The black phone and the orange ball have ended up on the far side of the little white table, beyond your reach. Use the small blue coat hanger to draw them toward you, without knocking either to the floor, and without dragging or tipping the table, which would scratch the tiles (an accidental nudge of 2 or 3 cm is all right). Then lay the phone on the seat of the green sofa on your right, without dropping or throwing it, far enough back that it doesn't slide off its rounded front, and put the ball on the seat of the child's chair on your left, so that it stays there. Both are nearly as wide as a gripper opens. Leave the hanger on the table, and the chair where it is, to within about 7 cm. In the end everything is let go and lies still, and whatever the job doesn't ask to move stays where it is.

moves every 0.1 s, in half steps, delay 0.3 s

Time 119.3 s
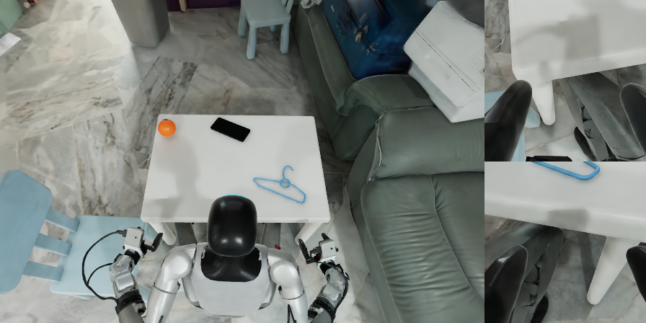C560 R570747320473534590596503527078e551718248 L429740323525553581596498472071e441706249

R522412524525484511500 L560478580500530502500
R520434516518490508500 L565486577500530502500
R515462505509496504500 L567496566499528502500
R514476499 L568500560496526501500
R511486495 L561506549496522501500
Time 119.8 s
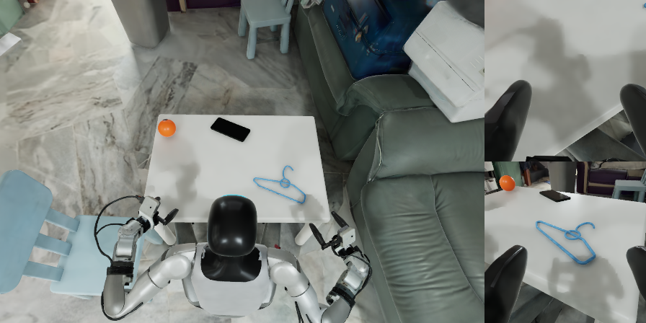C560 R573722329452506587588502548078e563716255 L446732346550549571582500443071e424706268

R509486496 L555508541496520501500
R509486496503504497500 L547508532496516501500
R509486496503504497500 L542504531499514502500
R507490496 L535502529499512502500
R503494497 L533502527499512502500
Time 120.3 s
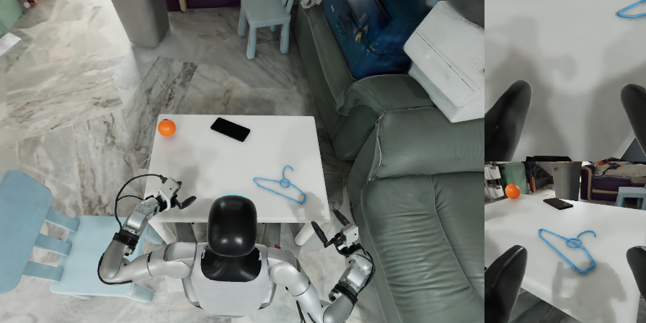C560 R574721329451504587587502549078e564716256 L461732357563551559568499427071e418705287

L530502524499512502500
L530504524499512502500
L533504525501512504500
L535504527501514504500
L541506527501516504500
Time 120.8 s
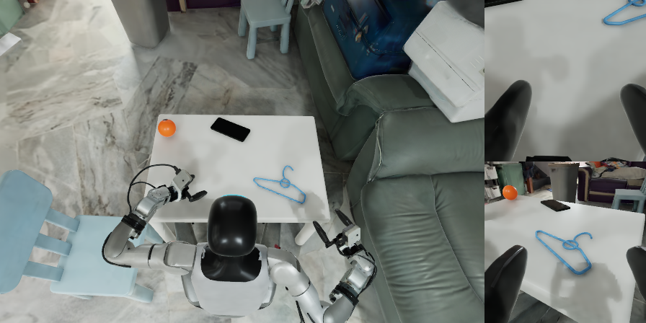C560 R575719329452504588588501548078e564715256 L470733362569551551561498420071e419705298

L548504528501518504500
L560504529501524506500
L570506529501528506500
Re504490499 L584510527501534506500
Re504490499 L592510526501538506500
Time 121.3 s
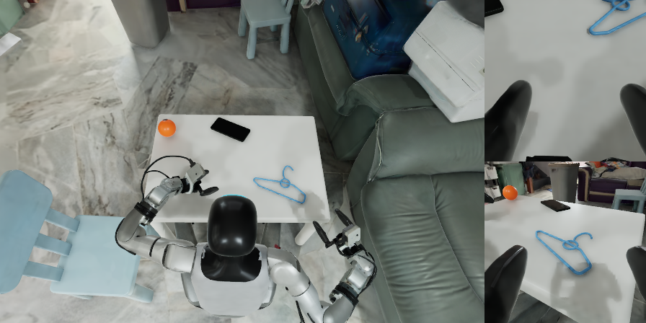C560 R575719329452504588588501548078e564715256 L482734367576551540548498412071e424709311

L588508525503536505500
L580504524505534503500
L567502523504528501500
L561496523506524501500
L546492522506520501500
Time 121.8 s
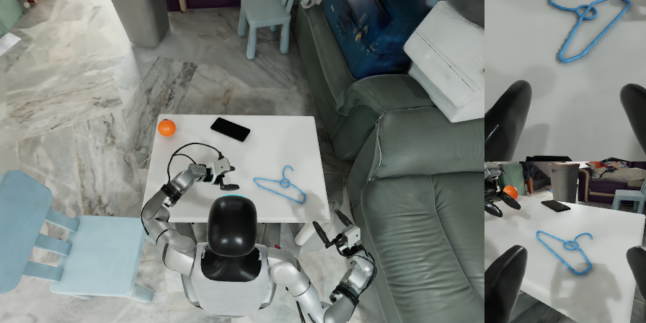C560 R575719329452504588588501548078e564714255 L504737370583554514519496402071e439712327

L539488519506516499500
L525486519506510499500
L518482516507506496500
L509478514507502496500
L507476511507502496500
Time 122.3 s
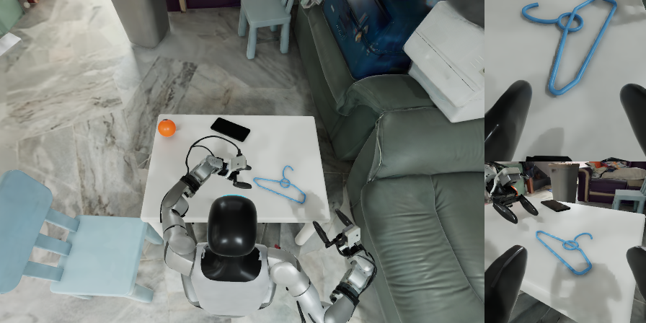C560 R575719329452504588588501548078e565714256 L516740372583555499501496400071e452711334

L506474509507500496500
L506474509507500496500
L506474509507500496500
L504476509505500497500
L504480509
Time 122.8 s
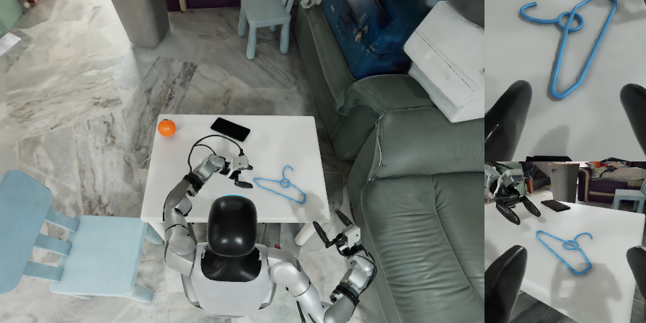C560 R575719329452504588588501548078e565714256 L517741372583556497499497400071e455711335

L501486506
L501492504
L500496502
hold
hold
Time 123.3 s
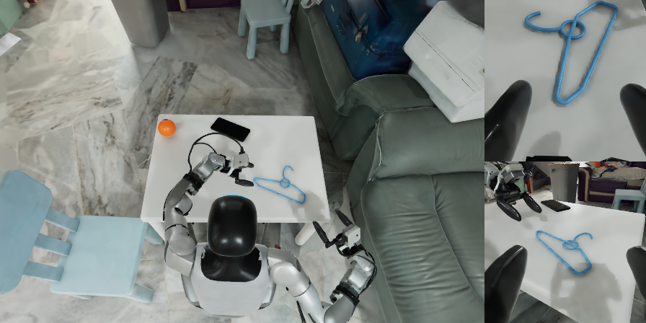C560 R575719329452504588588501548078e565714255 L518738373584555498499499400071e455710336

hold
hold
L508504498500500498506
L511510495500500498506
L523520495
L531532493
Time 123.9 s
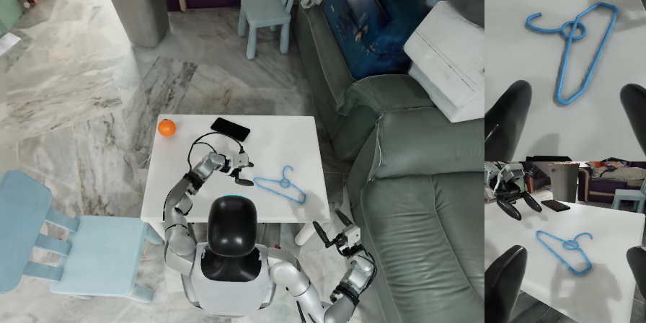C560 R575719329452504588588501548078e565714255 L518738374584555499499499400072e456710336

L538544489
L537550489
L529548493
L521546495
L510542498
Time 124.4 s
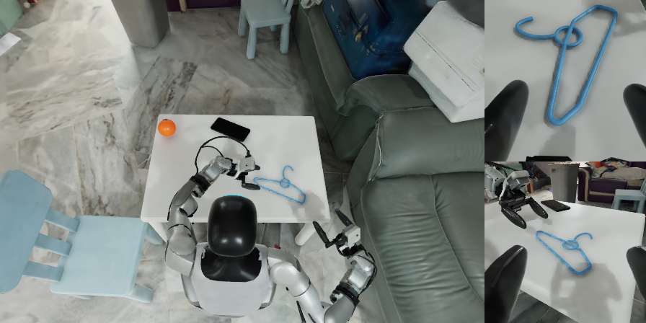C560 R575719329452504588588501548078e565714255 L526744371585553497498499400076e461713335

L501538498
L498532499
L497530497
L497526497
L497522495
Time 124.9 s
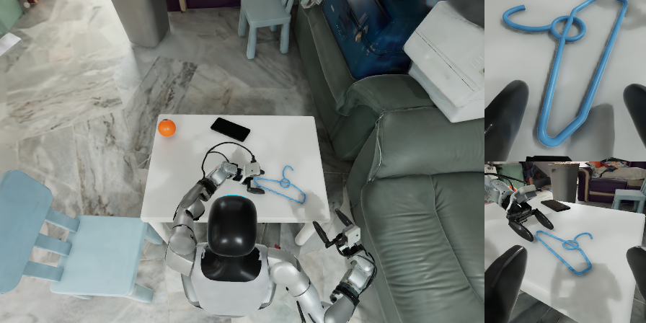C560 R575719329452504588588501548078e565714255 L529750371585553498498499400076e465715334

L499516494
L499512494
L499510494
L501508494
L501508494
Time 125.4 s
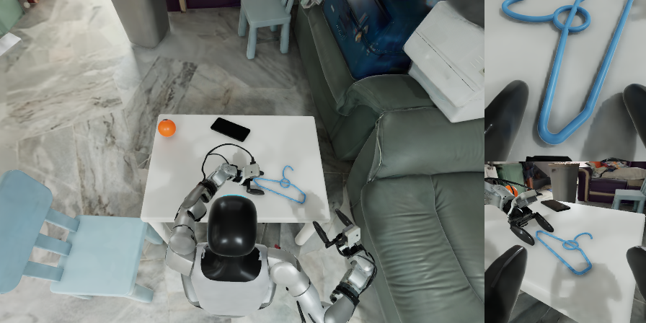C560 R575719329452504588588501548078e565714255 L529753371585553499499500400076e467716334

L499506494
L499506496
L499506496
L498506499
L498506499
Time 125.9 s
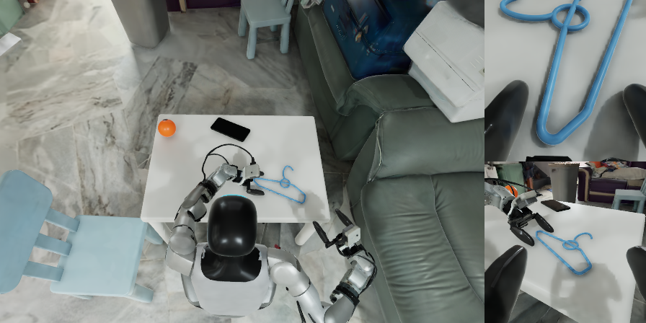C560 R575719329452504588588501548078e565714255 L529753371585553499499500400076e467716334

L498506499
L499504496498500500473
L498504492499502502473
L496502484499506502485
L495502479499508502500
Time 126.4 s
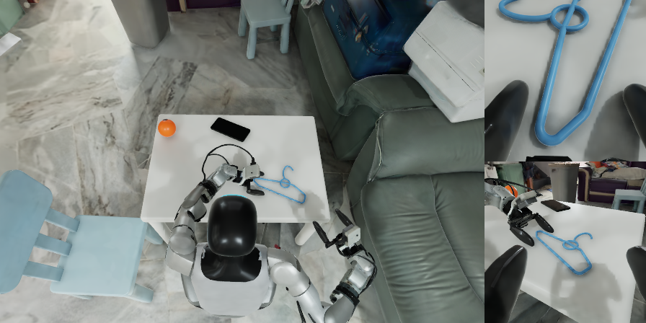C560 R575719329452504588588501548078e565714255 L529753371585553499499500400070e466716334

L496502476499508502500
L496500476499510502500
L497500480498508500500
L497500486
L498500492
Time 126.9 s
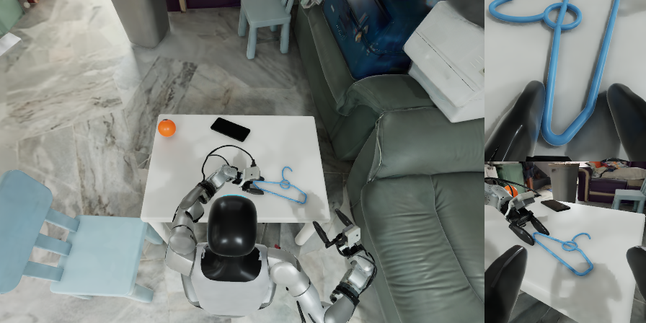C560 R575719329452504588588501548078e565714255 L529753367584554495494500400050e464717333

L499500496
hold
hold
hold
L498500499500500500460
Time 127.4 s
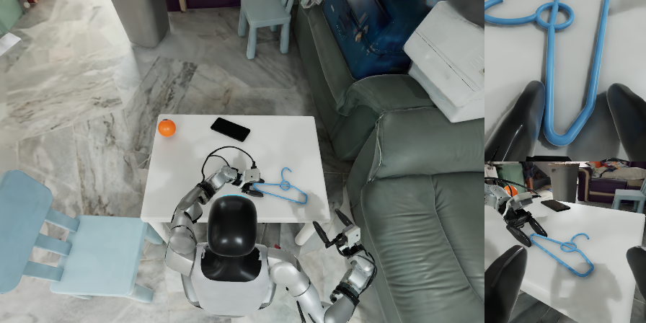C560 R575719329452504588588501548078e565714255 L528753366584554493492499400050e463717333

L498500500500500500460
L498500500500500500460
L500500500500500500460
L500500500500500502460
hold
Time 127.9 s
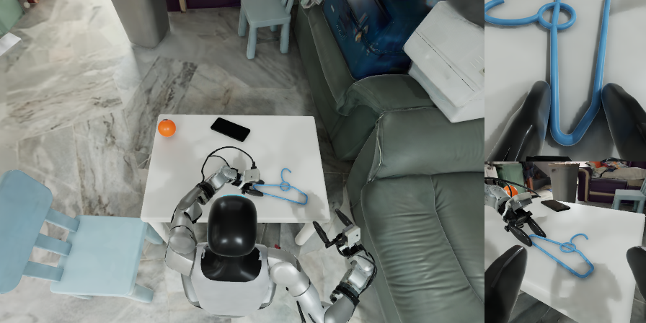C560 R575719329452504588588501548078e565714255 L528753365584554493492499400041e463718333

hold
hold
hold
L498492500
L497482503
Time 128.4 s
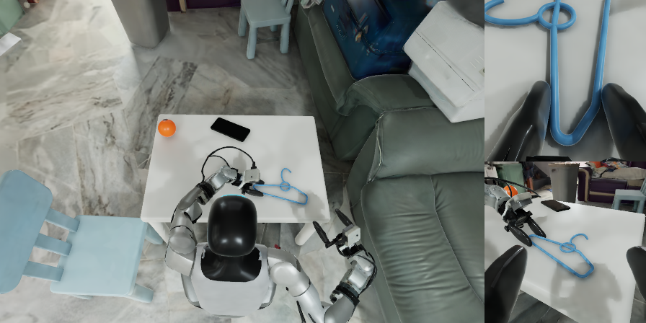C560 R575719329452504588588501548078e565714255 L528753365584554493492499400041e463717333

L493460504
L492440508
L487414515512496499490
L482400521519496502490
L472410529531492509490
L467424536541488515490
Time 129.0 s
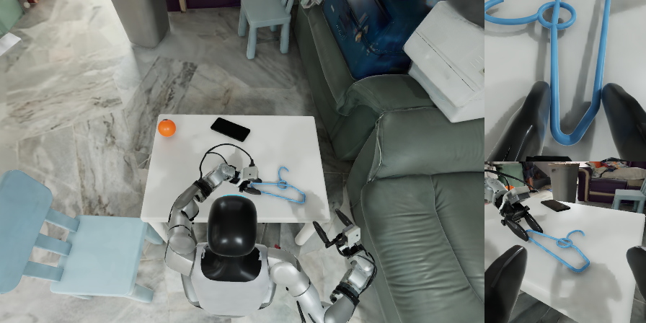C560 R575719329452504588588501548078e565714255 L525747366581558493493499400041e459714334

L461440542548484520490
L456448547553482523490
L454452550553482523490
L455452552555484524490
L453450552555484524490
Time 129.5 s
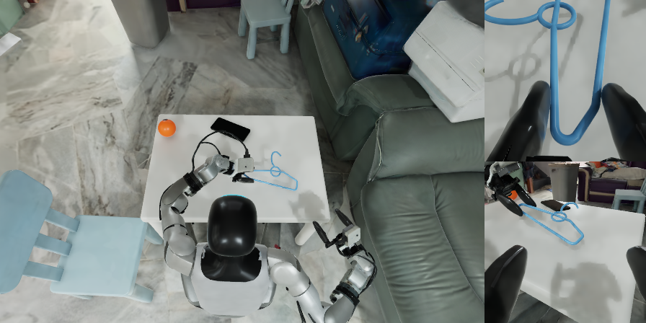C560 R575719329452504588588501548078e565714255 L516734373573567514499521402041e452707336

L451450553557482524490
L451448553557482524490
L451446555557482526490
L451446555557482526490
L449446555557482526490
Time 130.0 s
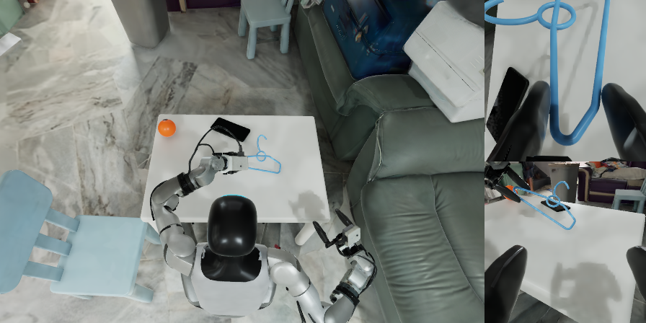C560 R575719329452504588588501548078e565714255 L504727383554569548503556417041e446701335

L449444553557482526490
L447442554557482526490
L449442553557482526490
L447440554557482526490
L455448554551482525490
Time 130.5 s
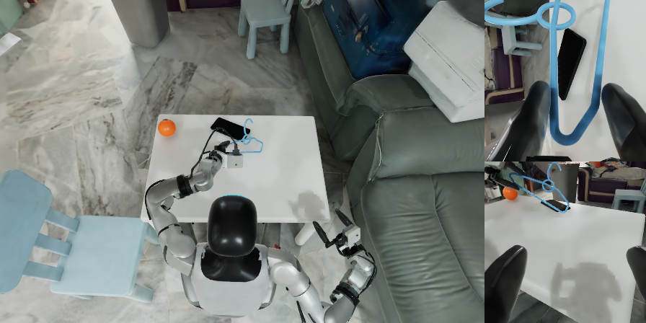C560 R575719329452504588588501548078e565714256 L492720394531555578496582443041e444698334

L459456555544482522490
L475472551533484517490
L486482546524486513490
L497490542512488509490
L501494541508490506490
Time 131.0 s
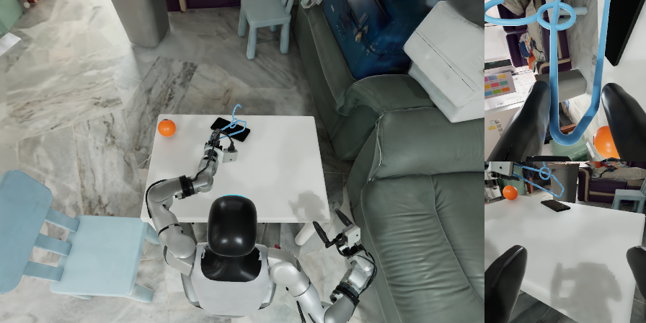C560 R575719329452504588588501548078e565714256 L483714404512531594484594471041e445698335

L502498536505492505490
L502498534503492503490
L503496532503492503490
L505496532503492503490
L502498528503494503490
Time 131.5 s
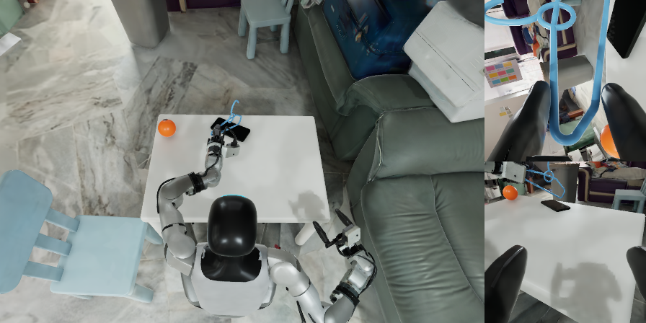C560 R575719329452504588588501548078e565714256 L483718412501529596480594471041e453700337

L502494524502496501490
L500488518
L503486514
L505482511506500501490
L506480509506500501490
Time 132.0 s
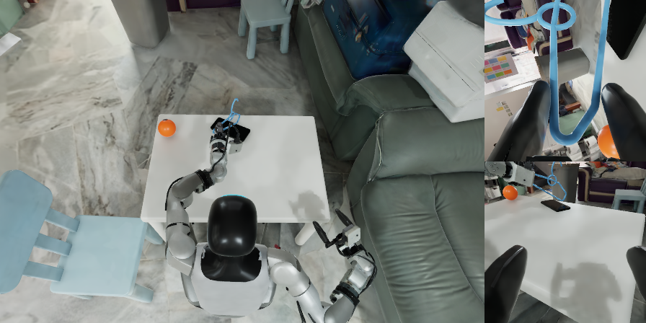C560 R575719329452504588588501548078e565714256 L483721416496531595479593468041e459701338

L504480507506502501490
L503480505506502501490
L503480505506502499490
L503480505506502499490
L503484505
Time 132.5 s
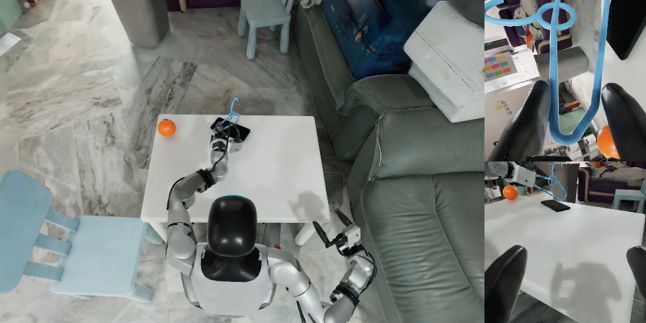C560 R575719329452504588588501548078e565714256 L483722417494531595479592468041e461701339

L501486504
L499492502
L500496500
hold
hold
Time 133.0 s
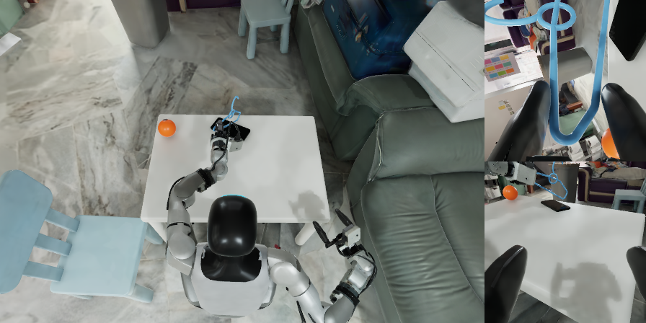C560 R575719329452504588588501548078e565714256 L484720417495529595479593470041e461701339

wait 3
L499502502
L497504507
L497508513500502502490
L500514516499504502490
L498518519499506502490
L496522519
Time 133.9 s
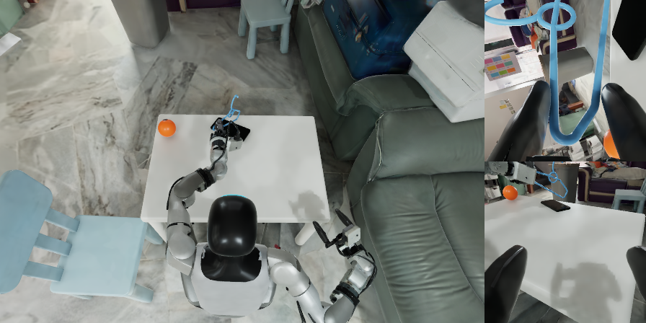C560 R575719329452504588588501548078e565714256 L483719419496528596479593471041e462701339

L495524515
L497526513496504499490
L496528507
L497530505
L500530500
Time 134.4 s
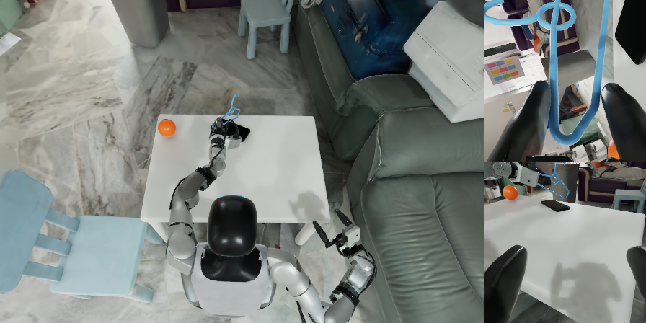C560 R575719329452504588588501548078e565714256 L483721422498528596477593473041e464702339

L502528500
L501522498
L500518498
L501514498
L501512498
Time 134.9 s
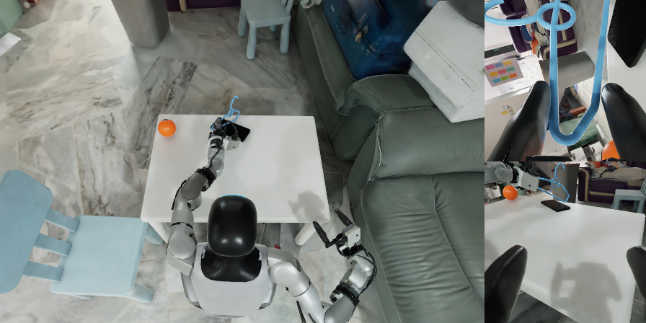C560 R575719329452504588588501548078e565714256 L482725423499528596477593472041e466704338

L503512497
L503512497
L501512498
L502508500
L502506500
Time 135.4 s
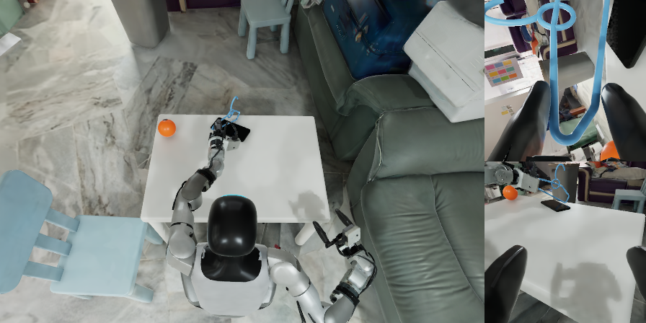C560 R575719329452504588588501548078e565714256 L482726423499528596477593472041e466704338

L500504498
L501504498
L500504498
L498504500
L500504500
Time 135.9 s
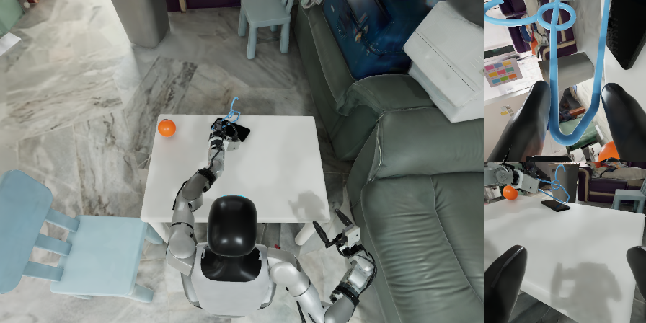C560 R575719329452504588588501548078e565714256 L482727423499529596477593472041e467705338

hold
hold
hold
L500500498
hold
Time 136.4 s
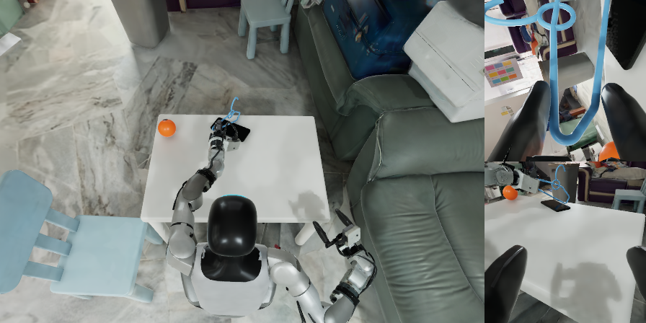C560 R575719329452504588588501548078e565714256 L482727423499528596477593472041e466705338

L497500495
L494502491
L493500487499498502490
L491498486
L490498484497500503490
L490498482
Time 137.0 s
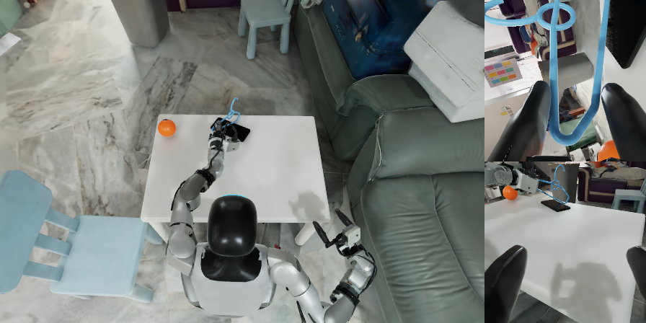C560 R575719329452504588588501548078e565714256 L482727422499529596477593472041e464705338

L489498480496500501490
L491498478497498503490
L490498476497500503490
L488498476495500503490
L488496474
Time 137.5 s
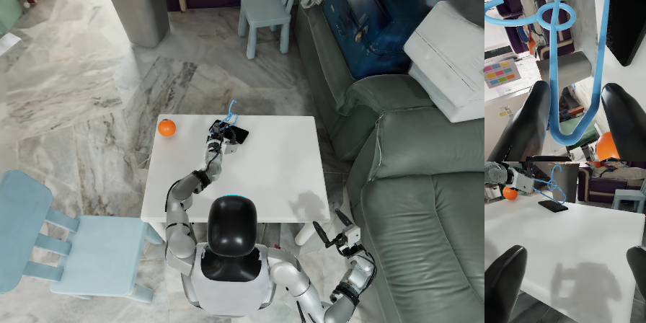C560 R575719329452504588588501548078e565714256 L480726419499531595476592470041e458704338

L487496472494500501490
L487496470494500501490
L487496470495500503490
L486496468495500503490
L486496466493500504490
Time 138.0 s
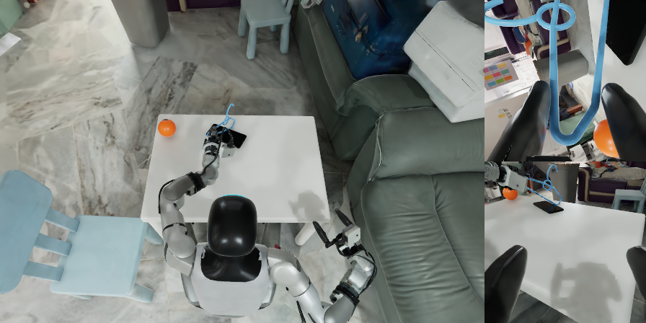C560 R575719329452504588588501548078e565714256 L477725413498534594473590467041e451702337

L486496468492500502490
L489496472494500501490
L491498479
L494498485496500501490
L496498491
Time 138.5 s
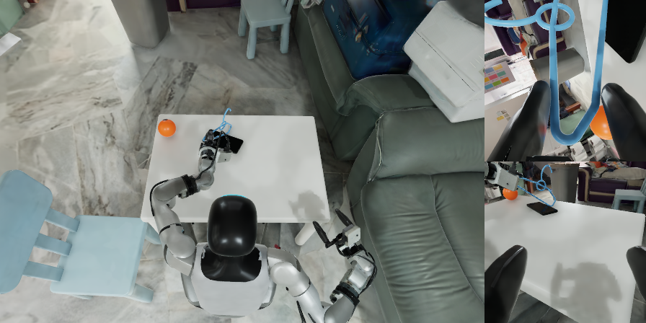C560 R575719329452504588588501548078e565714256 L474724407497538593470588463041e446699335

L497500495
hold
hold
hold
L497500497
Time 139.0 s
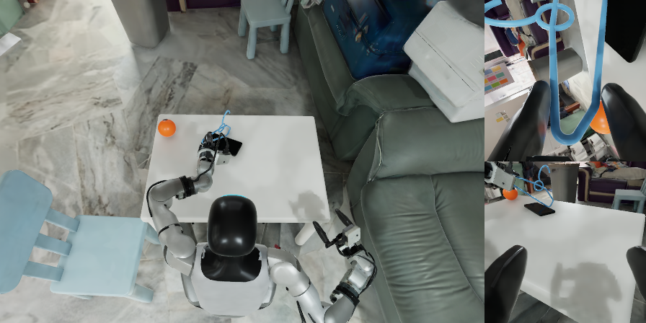C560 R575719329452504588588501548078e565714256 L473723405497539592470588462041e444699335

L499500496
L500500492498498499490
L501498487496498499490
L502496481
L503496479494500501490
L506494474495504503490
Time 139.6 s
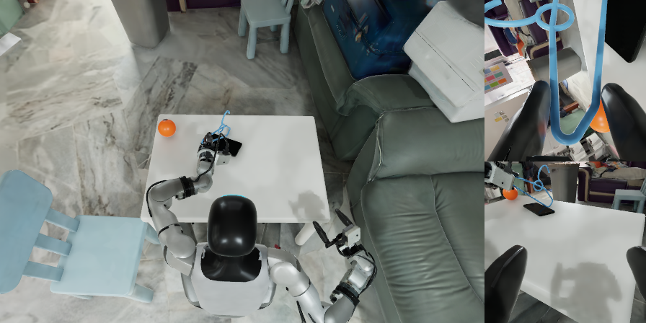C560 R575719329452504588588501548078e565714256 L473723404497540592470587461041e444698335

L505492470493504504490
L505492468495506505490
L503494469495506505490
L499494471495506505490
L498492472495506505490
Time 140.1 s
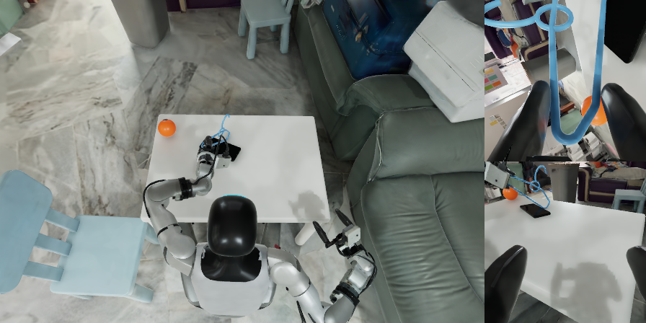C560 R575719329452504588588501548078e565714256 L473722398497545589468584457041e442695334

L493492471495508505490
L491492471495508503490
L491494471495508503490
L494494473495510503490
L493494471497510503490
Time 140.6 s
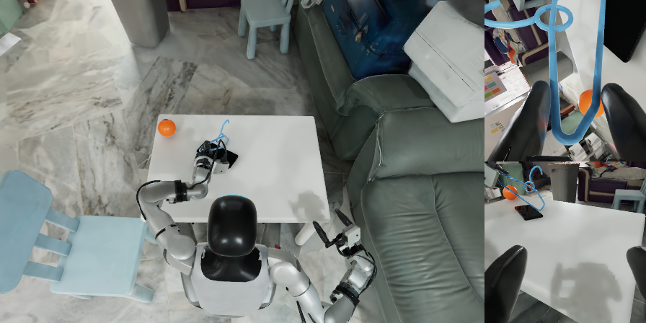C560 R575719329452504588588501548078e565714256 L472720392498548588464582455041e439692331

L491496471497510503490
L494496473499510502490
L495498477500508500490
L498498482500506500490
L501498487
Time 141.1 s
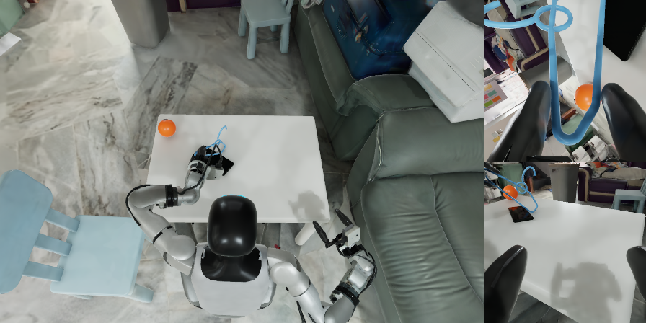C560 R575719329452504588588501548078e565714256 L468719386502551586460579454041e433689327

L503500493
hold
hold
hold
hold
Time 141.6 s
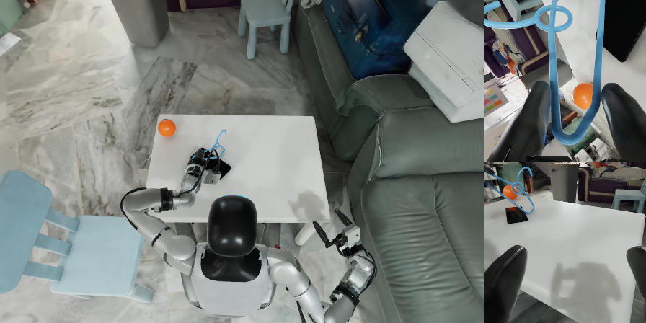C560 R575719329452504588588501548078e565714256 L467719383504552585458578454041e430688324

L503496503
L503494505
L504486509501500498490
L508478515503498495490
L505470521508494492490
L501460531514490489490
L483456535520482479490
L472458537522478472490
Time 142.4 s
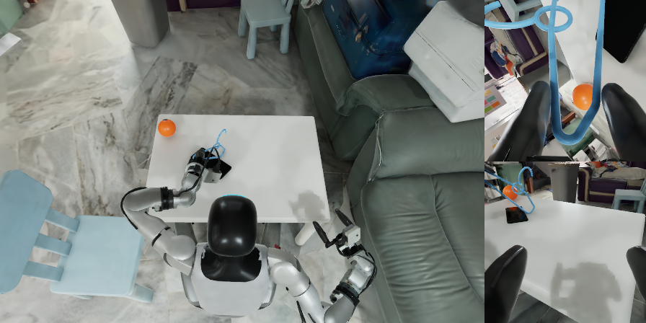C560 R575719329452504588588501548078e565714256 L468719384504554584459578452041e431688325

L458470532522476462490
L451474528521476458490
L448478523521476456490
L452476522521478456490
L454480521520478454490
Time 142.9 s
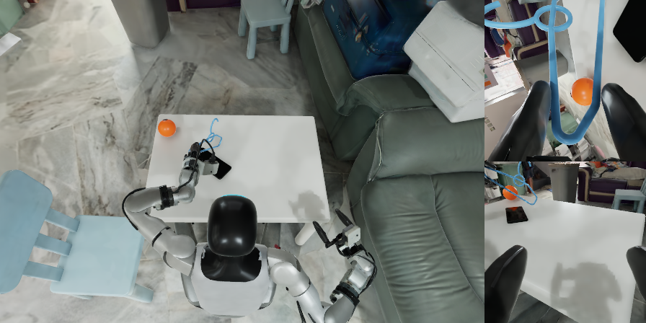C560 R575719329452504588588501548078e565714256 L461717389500547588483587454041e430693324

L454480523520476452490
L455480525521474450490
L455482525521472448490
L455484527520470446490
L455486527520470446490
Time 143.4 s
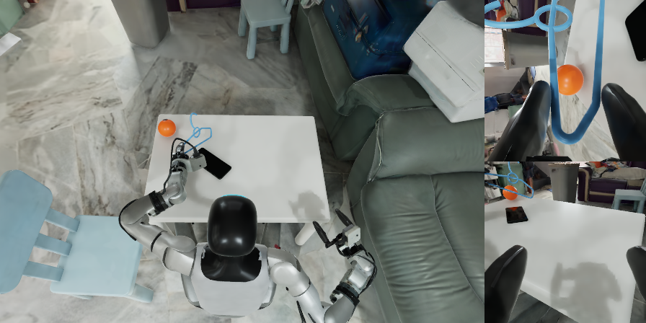C560 R575719329452504588588501548078e565714256 L451721392497542591522589460041e427703319

L459488528520468446490
L461490528520468446490
L466490529518468446490
L466492529516468447490
L472490531516468447490
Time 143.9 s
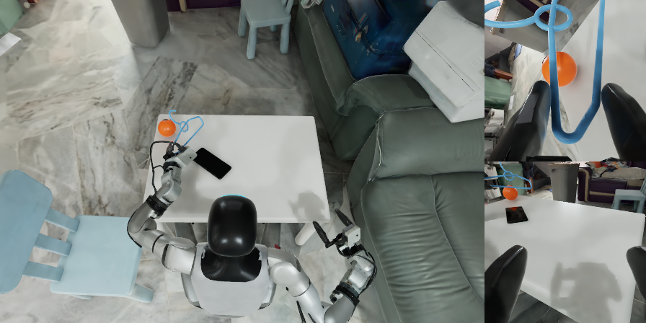C560 R575719329452504588588501548078e565714256 L444724397493536593564574477041e430714317

L477490532516470447490
L483484535516470447490
L485482534514470447490
L490482535512470448490
L490484537511470450490
